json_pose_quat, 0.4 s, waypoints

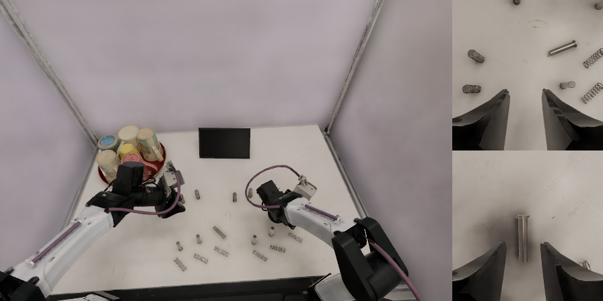R 279 -277 49, 44 -54 -71, -77 -64 1, 39. L 287 101 167, 28 -78 -56, -94 -35 2, 36. Camera -105 -46 859, 66 -1 -75, -5 -100 -3
{"right": {"position": [0.279, -0.277, 0.049], "rotation": [0.164, 0.838, -0.393, 0.342], "gripper": 0.039}, "left": {"position": [0.287, 0.101, 0.167], "rotation": [0.275, 0.729, -0.498, 0.381], "gripper": 0.036}}

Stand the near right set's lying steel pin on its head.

{"right": {"position": [0.281, -0.278, 0.018], "rotation": [0.164, 0.842, -0.383, 0.342], "gripper": 0.038}, "left": {"gripper": 0.037}}
